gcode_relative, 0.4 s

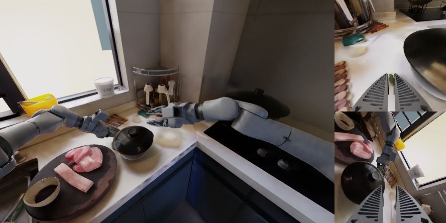R 551 97 218, 44 79 -42, 65 4 76, 34. L 656 279 17, 36 -66 -66, -88 -48 0, 14. Base. Camera 45 23 580, 84 -1 -54, 0 -100 1

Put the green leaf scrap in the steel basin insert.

T1 G91 G1 X0.0 Y0.0 Z0.0 A0.0 B0.0 C0.0 S34.8
T2 G91 G1 X0.5 Y0.3 Z-0.2 A-0.1 B0.0 C0.1 S2.3
